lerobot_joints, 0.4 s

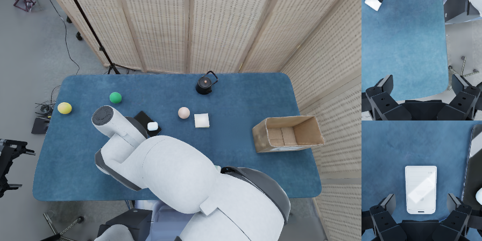R joints 36 40 16 -99 -15 137 -41, 430 262 53, 0 0 -100, 82 -57 0, 75. L joints 15 -42 23 -150 16 109 72, 253 478 325, -1 0 -100, -100 1 1, 85. Camera 263 8 833, 36 4 -93, 11 -99 0
{"right_j1.pos": 35.5, "right_j2.pos": 40.2, "right_j3.pos": 15.9, "right_j4.pos": -98.9, "right_j5.pos": -15.4, "right_j6.pos": 137.1, "right_j7.pos": -41.1, "right_grip.pos": 88, "left_j1.pos": 14.6, "left_j2.pos": -42.4, "left_j3.pos": 23.4, "left_j4.pos": -149.7, "left_j5.pos": 16.4, "left_j6.pos": 108.7, "left_j7.pos": 72.3, "left_grip.pos": 100}

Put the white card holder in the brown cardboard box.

{"right_j1.pos": 36.0, "right_j2.pos": 42.7, "right_j3.pos": 15.3, "right_j4.pos": -98.3, "right_j5.pos": -16.1, "right_j6.pos": 138.8, "right_j7.pos": -40.6, "right_grip.pos": 88, "left_j1.pos": 14.6, "left_j2.pos": -42.5, "left_j3.pos": 23.4, "left_j4.pos": -149.7, "left_j5.pos": 16.4, "left_j6.pos": 108.7, "left_j7.pos": 72.3, "left_grip.pos": 100}
